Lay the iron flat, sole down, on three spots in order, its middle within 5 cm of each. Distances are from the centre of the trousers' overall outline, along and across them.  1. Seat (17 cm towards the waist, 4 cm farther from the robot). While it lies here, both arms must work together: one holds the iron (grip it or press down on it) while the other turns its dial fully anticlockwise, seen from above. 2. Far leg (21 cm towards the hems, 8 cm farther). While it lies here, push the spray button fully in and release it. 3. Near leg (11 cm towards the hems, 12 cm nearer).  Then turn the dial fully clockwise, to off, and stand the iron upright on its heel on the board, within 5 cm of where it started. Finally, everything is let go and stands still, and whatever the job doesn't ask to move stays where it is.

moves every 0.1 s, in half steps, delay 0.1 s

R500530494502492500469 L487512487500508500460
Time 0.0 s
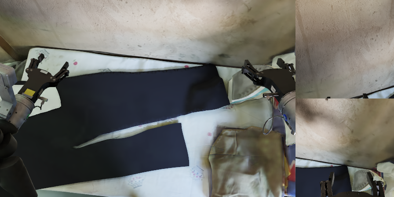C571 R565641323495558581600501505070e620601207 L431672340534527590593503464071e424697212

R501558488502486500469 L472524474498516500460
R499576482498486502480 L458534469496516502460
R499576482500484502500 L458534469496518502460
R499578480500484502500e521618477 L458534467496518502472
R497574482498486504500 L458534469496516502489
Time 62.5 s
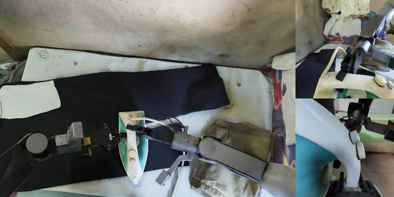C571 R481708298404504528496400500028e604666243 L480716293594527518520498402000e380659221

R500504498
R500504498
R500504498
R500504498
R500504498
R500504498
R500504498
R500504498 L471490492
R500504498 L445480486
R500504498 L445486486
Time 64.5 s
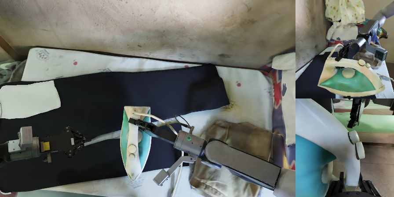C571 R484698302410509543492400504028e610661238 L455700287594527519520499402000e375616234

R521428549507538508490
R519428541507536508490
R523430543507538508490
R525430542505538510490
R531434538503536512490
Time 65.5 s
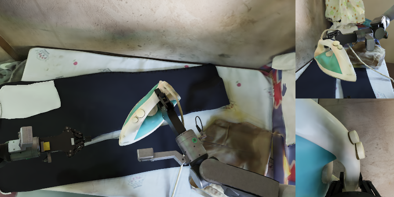C571 R506685321457509590508401514028e609668232 L455700287594527519520499402000e375616234

R570460521498532526490
R571464519498530526490
R543462513503518516490 Le497506490
R545464513503518516490 Le497506490
R561464516501526522490
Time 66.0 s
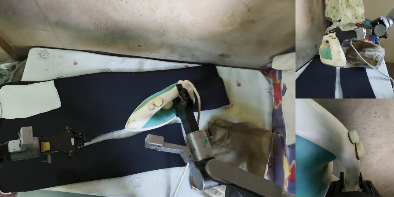C571 R521686324476513596527406520028e609671225 L455700287594527519520499402000e375617234

R547460517505520516490
R545462515503520516490
R559464516499526522490
R547460517505520516490
R547462515505518516490
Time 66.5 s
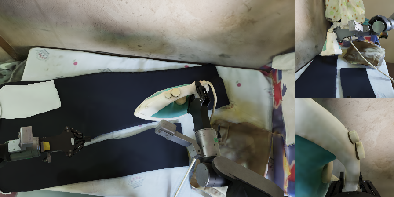C571 R535686327493517598542411519028e607675220 L455700287594527519520499402000e375617233

R561466516501526520490
R549458517505520514490
R547462515505520516490
R561468516501526522490
R577470519504534526490
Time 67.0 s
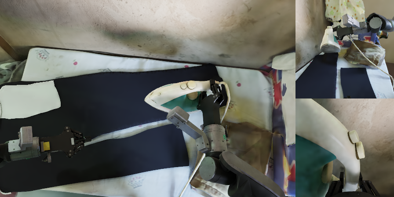C571 R547687328508525596558420516028e604680216 L455700287594527519520499402000e375617233

R577474517506534528490
R575484513508532528490
R573486509510532525490
R569490508510532527490
R567494506512532529490
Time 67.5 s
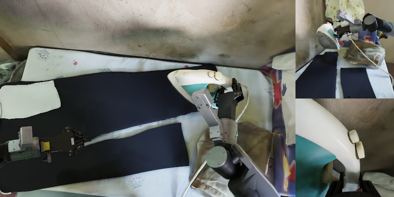C571 R563690330526530592577437499028e594688209 L455700287594527519520499402000e375617233

R566496504514534529490
R566500502514534527490e459522487
R562502502514532527490e463518492
R566498504516532525490
R566498502516532527490
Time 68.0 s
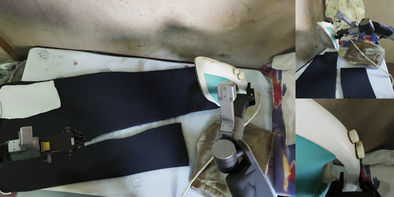C571 R576696330541533585587458474028e583695204 L455700287594527519520499402000e375617233

R566502500514532527490
R564508502516530527490
R562514502518530529490
R558524502520526529490
R556530504524524528490e483504491
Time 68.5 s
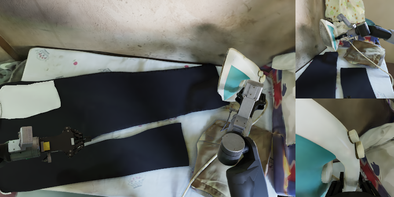C571 R589705330550536579586486452028e573698202 L455700287594527519520499402000e375617233

R554538502524522526490 Le497504490
R554538502524522525490 Le497506490
R536516504515514515490
R532512504515512513490
R533510508521512517490
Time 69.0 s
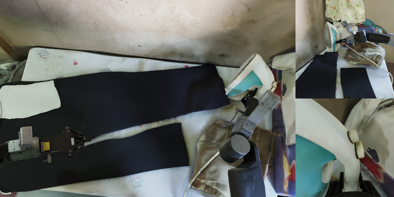C571 R596717331552536578581511442028e568699199 L455700287594527519520499402000e375618232

R536516504517514517490
R528510504515512513490
R520504507515510511490
R518504505513510509490
R516502505509508507490
